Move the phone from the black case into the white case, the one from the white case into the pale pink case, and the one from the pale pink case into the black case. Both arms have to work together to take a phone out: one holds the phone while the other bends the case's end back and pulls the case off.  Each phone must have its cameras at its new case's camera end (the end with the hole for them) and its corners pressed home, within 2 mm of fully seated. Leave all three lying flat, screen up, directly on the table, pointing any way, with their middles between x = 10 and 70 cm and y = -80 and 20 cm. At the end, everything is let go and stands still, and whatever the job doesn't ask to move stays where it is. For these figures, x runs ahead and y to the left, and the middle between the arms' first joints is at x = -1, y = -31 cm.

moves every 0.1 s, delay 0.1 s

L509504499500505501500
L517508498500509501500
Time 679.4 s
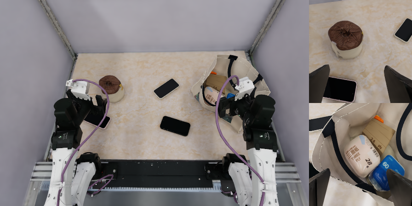C560 R569675354470532590594493533087 L433677358524526594597497476086

L530515497499516503500
L539519496499521504500
L532512497501518503500
L534512498502520503500
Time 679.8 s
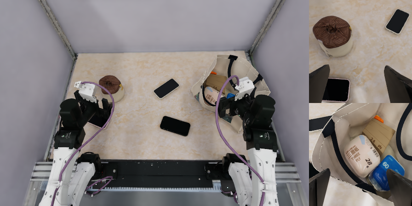C560 R569675354470532590594493533087 L440682357536530589593497464086

L536511498503521503500
L533509499504520503500
L538510498504522503500
L539510498504523503500
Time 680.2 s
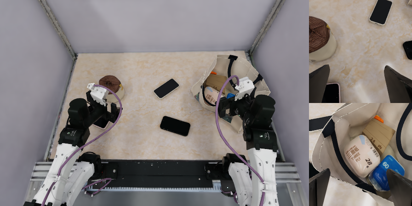C560 R569675354470532590594493533087 L450688356549533580585499448086

L534507498505520502500
L538509496504522502500
L539510496504523502500
L534505497505520501500
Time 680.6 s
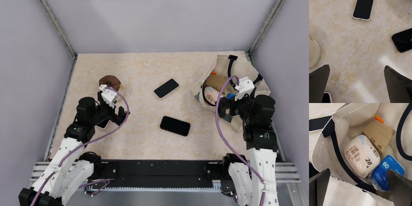C560 R569675354470532590594493533087 L459693355562536570575500434086

L538509496504522501500
L539509495505523501500
L535504495506521500500
L538505494506523500500
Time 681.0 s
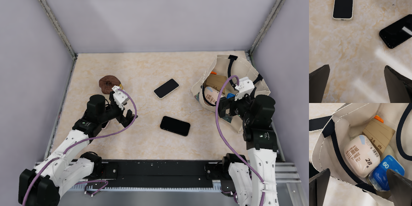C560 R569675354470532590594493533087 L469699354573540556561500421086

L539507495505524500500
L535502496506521499500
L539502495505523499500
L541496497507524497500
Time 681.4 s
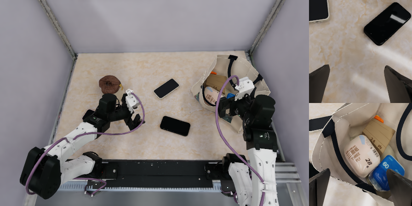C560 R569675354470532590594493533087 L479708352580545540545498411086

L538492499508522497500
L540496498507523497500
L542497497506525497500
L538494498506522496500
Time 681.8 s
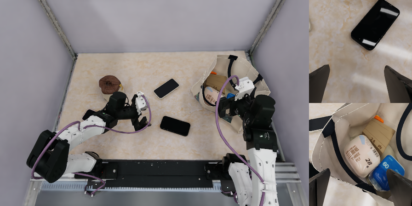C560 R569675354470532590594493533087 L488712351585547525529499404086

L539498497505524496500
L540500494505525496500
L537497495504522496500
L539501493503524497500
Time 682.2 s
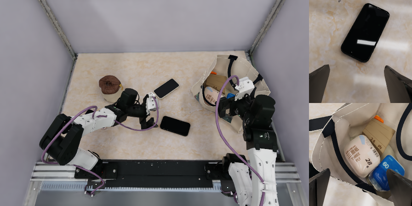C560 R569675354470532590594493533087 L499716351587548508510499400086

L539504491502525498500
L534502492501523498500
L531506489500522498500
L526506487499521498500
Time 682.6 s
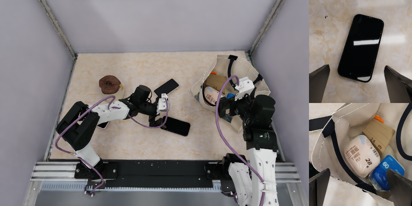C560 R569675354470532590594493533087 L509720351587549493491500400086

L526504488499520498500
L523503488499518498500
L515503487498514498500
L510503488498511497500
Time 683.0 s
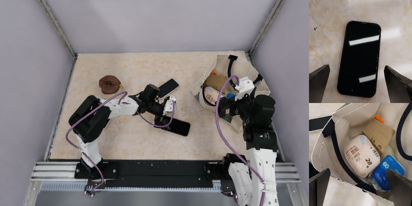C560 R569675354470532590594493533087 L516724350584551481477500403086

L507503490498509497500
L508502491498508497500
L509500492498508496500
L509499492498508496500
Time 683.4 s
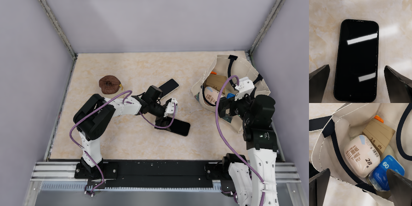C560 R569675354470532590594493533087 L517728349582552477474499404086

L509500493498508496500
L508498493498507496500
L507495493498506496500
L506492492498506496500
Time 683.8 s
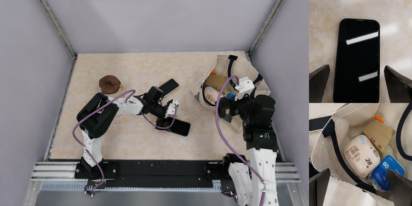C560 R569675354470532590594493533087 L518730349581552475471499404086

L506491493498505495500
L506491493498505495500
L506491493498505495500
L506492494499505496500
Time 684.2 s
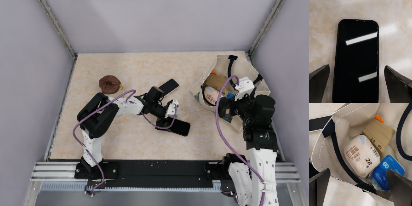C560 R569675354470532590594493533087 L518730348582552474470499405086

L504494496499504497500
L502497497
L499501498
L498503499
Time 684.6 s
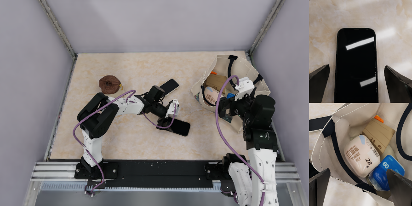C560 R569675354470532590594493533087 L520728347583548470466500406086

L498503500
hold
hold
hold
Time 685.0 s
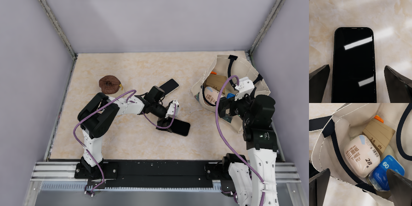C560 R569675354470532590594493533087 L520728347582548469466498406086

hold
L503501502502499500500
L506502502503499500500
L508503502504498499500
L510504502504498499500
L511504504505497499500
L508506504504496501500
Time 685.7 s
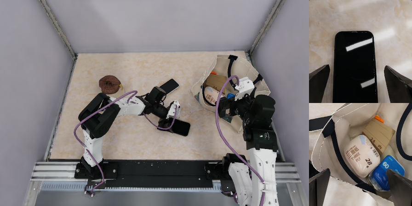C560 R569675354470532590594493533087 L522728346583547469464501407086

L505506504503496501500
L502505504502496502500
L500505504501496502500
L499506504500496502500
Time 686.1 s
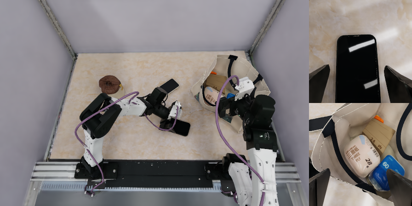C560 R569675354470532590594493533087 L523728346583547470464504407086

L499505503500496502500
L499505502500497502500
L498504501
L498504499
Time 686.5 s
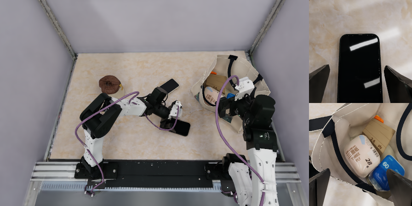C560 R569675354470532590594493533087 L524729347583548473467504406086

L499503499
L499502499
hold
hold
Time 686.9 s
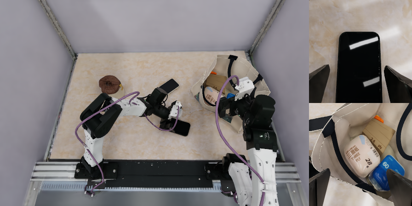C560 R569675354470532590594493533087 L523730347583549473468504405086

hold
L500503499
L500507498
L500506498
L500507498
L501506499
L501505500
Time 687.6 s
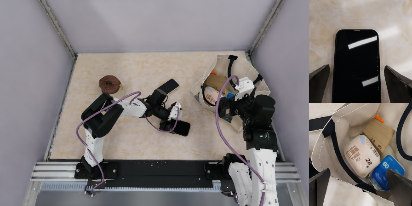C560 R569675354470532590594493533087 L523732347583549473468503405086

L501507499
L501507499502500499500
L501506500
L501503500
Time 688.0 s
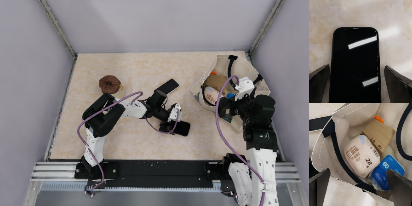C560 R569675354470532590594493533087 L523735346583549473467503406086

L502500502
L501499502
hold
hold
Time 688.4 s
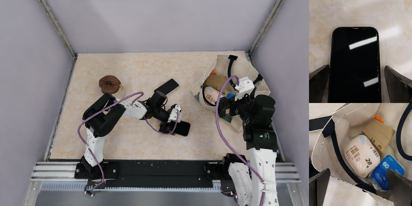C560 R569675354470532590594493533087 L523735346583549474467504406086

R493489498500497500500
R486478496500495501500
R478466494501491501500 L500500500500500500474
R474455492502490501500 L500500500500500500474
R473454491502490502500 L500500500500500500481
R469461488501489502500 L500500499500500500486
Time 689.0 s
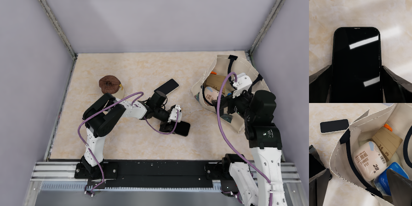C560 R562667353460531586590493544087 L523735346583549474468505405075

R467469487499489502500 L500500500500500500486
R465474487499488502500 L500500500500500500486
R477481491499493502500
R476486492500493502500 L500492499
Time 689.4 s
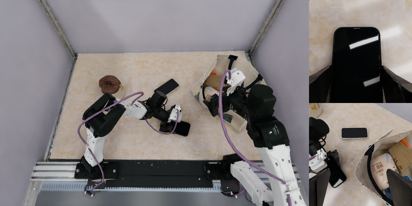C560 R550658349446530578581494558087 L523735346583549474468505405075

R472491490500492503500 L500483499
R464491488500488503500 L500476499
R462495489501487504500 L496467499
R464499492503488504500 L492457500
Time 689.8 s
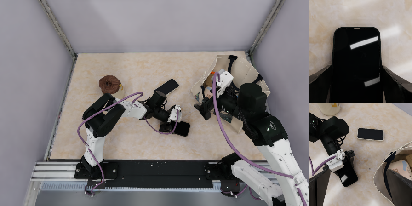C560 R540659345435533568572497570087 L522735346582550474468503405075

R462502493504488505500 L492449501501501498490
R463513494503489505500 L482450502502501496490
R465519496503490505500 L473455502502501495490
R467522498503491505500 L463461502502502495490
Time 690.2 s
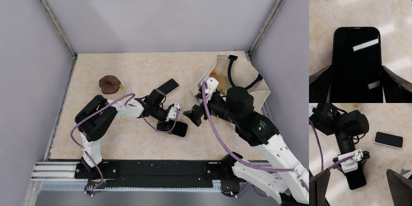C560 R528663340424533556559499581087 L518727344581552473468500405075

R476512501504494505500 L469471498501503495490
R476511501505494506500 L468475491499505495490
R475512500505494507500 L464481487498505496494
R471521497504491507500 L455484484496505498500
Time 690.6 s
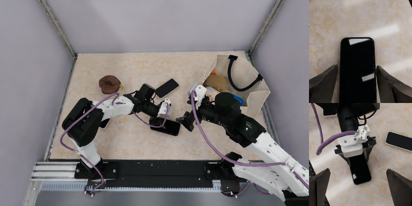C560 R521673339420533549552500585087 L509721346582552476470503405061

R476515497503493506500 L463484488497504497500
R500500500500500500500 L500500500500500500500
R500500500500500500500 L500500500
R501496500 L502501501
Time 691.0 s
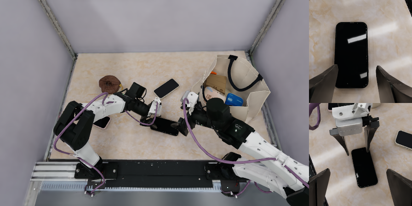C560 R517682337417535545548501588087 L500719346582552475470502405061

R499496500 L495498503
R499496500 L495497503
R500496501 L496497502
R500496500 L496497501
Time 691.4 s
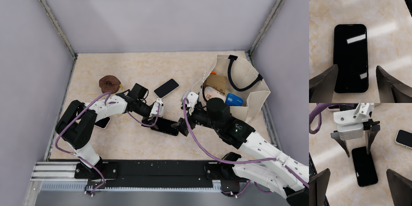C560 R517682337418535544548501588087 L501720345582552475470502405061

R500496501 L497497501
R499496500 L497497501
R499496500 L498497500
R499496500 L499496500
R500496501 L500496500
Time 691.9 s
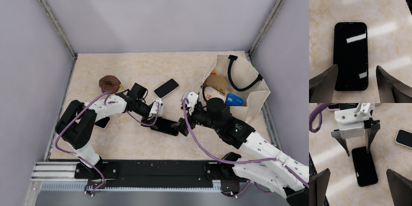C560 R517682337418535544548501588087 L500720346582552475471501404061

R500496501 L501496500
R500496501 L501495501
R499497500 L501496501
R499497501 L501497501
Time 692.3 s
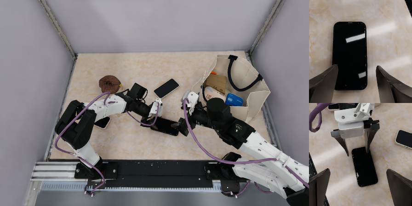C560 R517682337417535545548501588087 L500720345581552475470501404061

R499497501 L501498501
R499498501 L501499501
R500498501 L501499501
L501499500
L502499500
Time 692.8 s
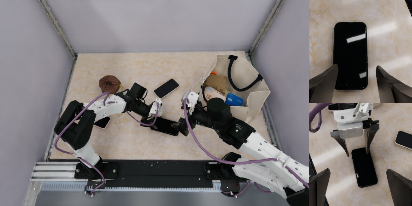C560 R517681337417534545548501588087 L500719346582552475470501405061

L502499500
L501492500
L501486500
L501480500
L501477500
L500484498
L499493497
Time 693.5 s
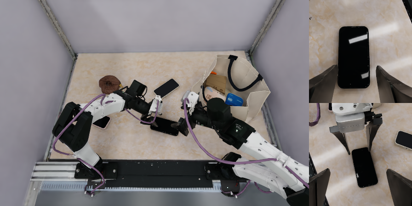C560 R517681337417534545548501588087 L500714347582552476470504405061

L499500496
L499501496
L500500497
L500500498
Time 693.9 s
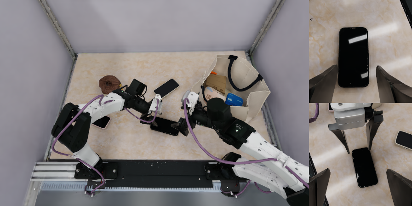C560 R517681337417534544547501588087 L500713346582552476470503405061

L500500498
hold
hold
hold
